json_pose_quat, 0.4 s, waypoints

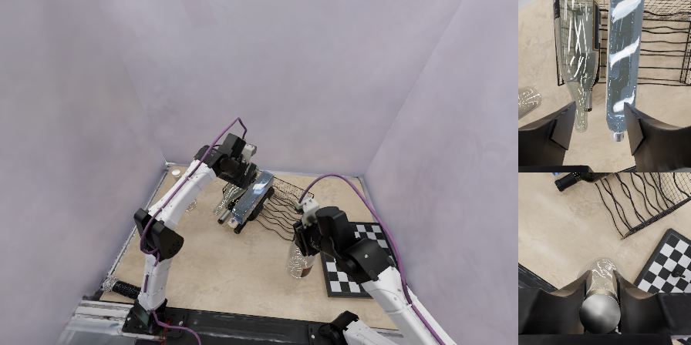R 220 -156 254, 60 41 -69, 57 -82 0, 29. L 438 78 258, 54 -22 -81, -40 -91 -2, 64. Camera -94 -27 873, 70 3 -72, 8 -100 3
{"right": {"position": [0.220, -0.156, 0.254], "rotation": [0.115, -0.877, -0.273, -0.377], "gripper": 0.029}, "left": {"position": [0.438, 0.078, 0.258], "rotation": [0.054, 0.930, -0.200, 0.304], "gripper": 0.064}}

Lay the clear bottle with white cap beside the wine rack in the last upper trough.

{"right": {"position": [0.227, -0.190, 0.300], "rotation": [0.063, -0.856, -0.317, -0.404], "gripper": 0.000}, "left": {"position": [0.429, 0.165, 0.279], "rotation": [0.039, 0.940, -0.135, 0.312]}}
